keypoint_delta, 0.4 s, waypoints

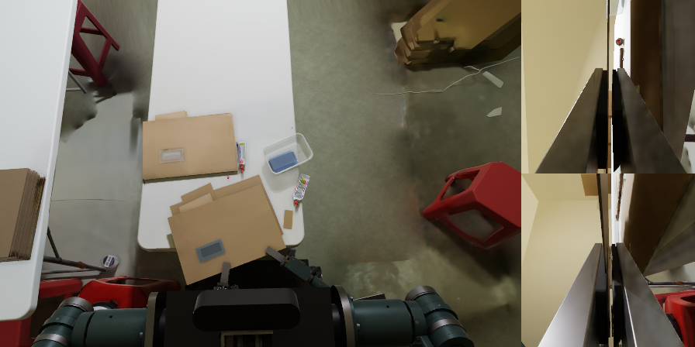R 42 1247 151, -82 0 57, 0 100 0, 2. L -108 1247 98, 14 -1 99, 0 100 1, 2. Camera 1291, 1 94 33, 100 -1 0

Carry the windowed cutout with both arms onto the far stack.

R500454500501505500501496500 L500454500500496501501505501
